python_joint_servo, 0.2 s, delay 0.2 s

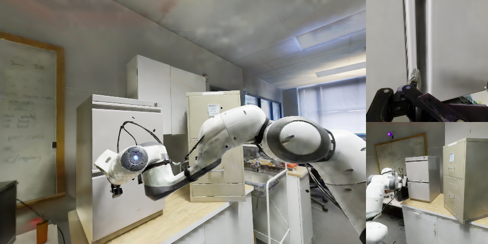R joints 16 26 20 -87 -89 145 2, 752 395 470, 92 1 -39, -39 -1 -92, 82. Camera 38 527 682, 80 -60 5, -59 -80 -4
arm.servo_j([0.276, 0.454, 0.352, -1.512, -1.545, 2.535, 0.043])
arm.gripper.move(0.082)

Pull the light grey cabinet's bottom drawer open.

arm.servo_j([0.265, 0.524, 0.325, -1.446, -1.563, 2.582, 0.038])
